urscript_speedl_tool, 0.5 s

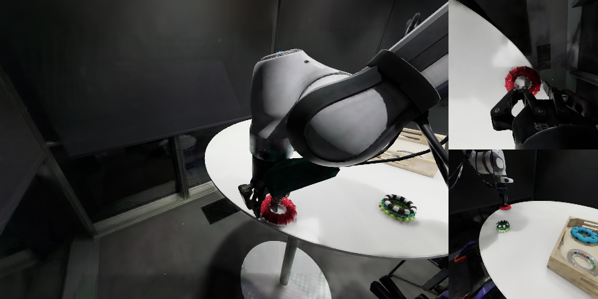R 89 351 323, 1 100 -1, -94 1 -34, 46. Camera 372, -2 47 88, 100 4 0

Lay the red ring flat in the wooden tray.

speedl(in_tool([0.000, 0.001, 0.000, -0.01, 0.00, 0.00]), a=5)
rq_move(124)
